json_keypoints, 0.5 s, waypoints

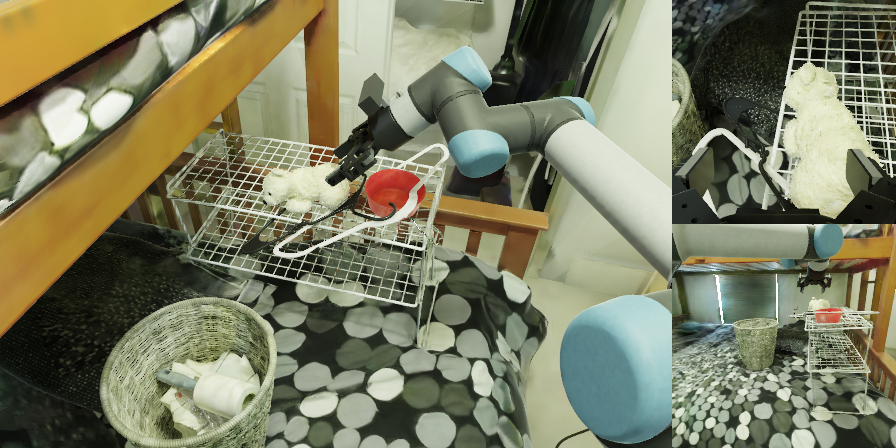R 812 88 476, 45 58 -68, 78 -62 -2, 85. Camera 144 470 989, 66 -38 -65, -50 -87 0
{"arm": {"points": [758.4, 19.2, 558.5, 770.9, 121.1, 477.3, 852.9, 55.8, 475.6]}}

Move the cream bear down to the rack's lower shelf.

{"arm": {"points": [778.8, -36.0, 548.0, 795.1, 68.6, 470.9, 877.3, 3.2, 471.1]}}
